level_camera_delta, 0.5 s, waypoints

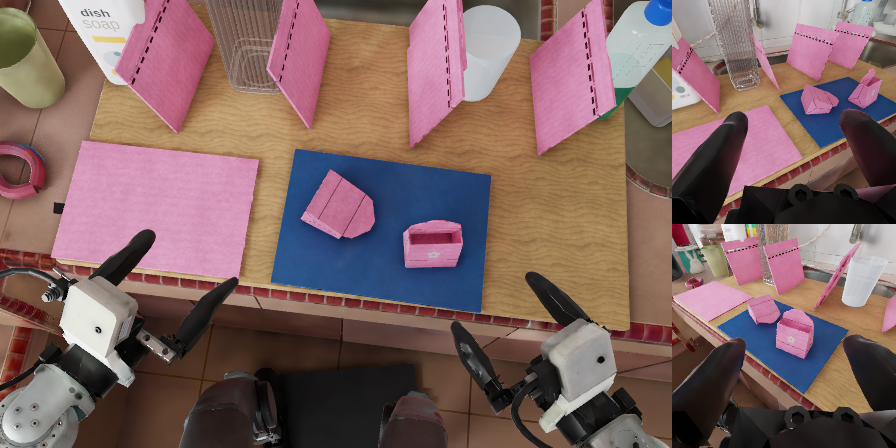R 146 573 119, -48 24 84, 87 2 49, 76. L -144 572 152, 54 24 81, 83 -1 -55, 76. Camera 698, 0 95 32, 100 0 0

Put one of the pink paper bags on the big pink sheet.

R480524520492523498501 L445487516499490495478
